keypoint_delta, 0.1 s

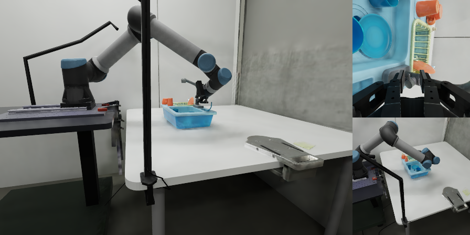R 144 127 1105, -35 50 79, -21 -87 46, 26. Camera 290, 0 23 97, 100 -1 0

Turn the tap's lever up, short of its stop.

R496513515500500500500500500
